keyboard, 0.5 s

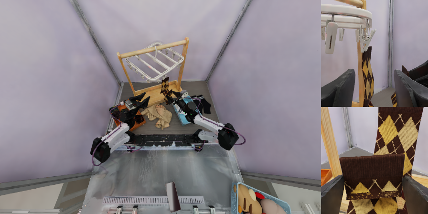R 60 621 481, -61 -29 73, 76 4 65, 66. L -121 553 419, 55 -63 55, 69 -2 -72, 43. Camera 950, -3 86 50, 100 3 0

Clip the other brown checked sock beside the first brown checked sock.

R> a46 r7 w6 i2 q3 j1 x6 L> d7 r4 w7 q1
